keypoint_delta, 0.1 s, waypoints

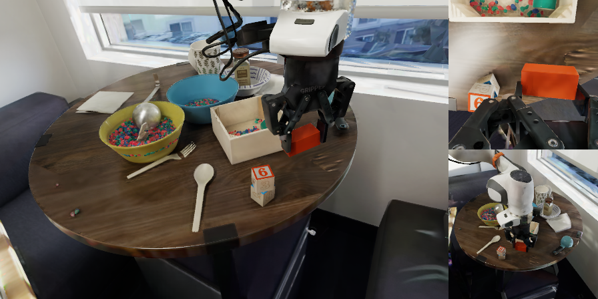R 104 287 377, -1 100 -1, 95 1 30, 61. Camera 362, -6 61 79, 100 10 0

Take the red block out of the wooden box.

R514532500539500511463500488
